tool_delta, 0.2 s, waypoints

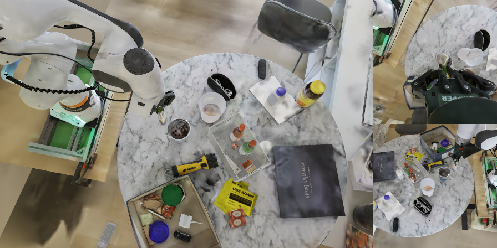R -98 869 315, 4 100 2, 91 -4 41, 19. Camera 1166, 0 96 29, 100 0 0

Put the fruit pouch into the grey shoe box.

R442507500504500491481
